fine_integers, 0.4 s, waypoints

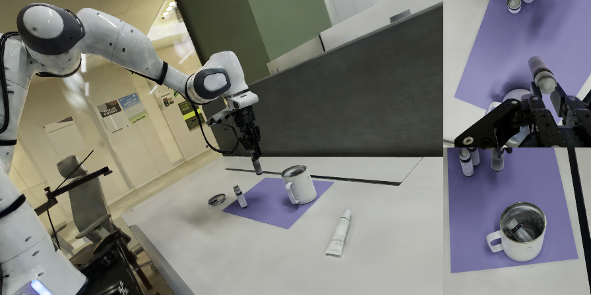R 659 -42 180, -2 3 -100, 89 46 0, 19. Camera 180 -693 407, 48 86 -19, 77 -51 -39
65914,-4181,17979,-16105,-26534,-274,1928

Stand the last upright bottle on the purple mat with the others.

63881,1934,17539,-8403,-30236,24,0
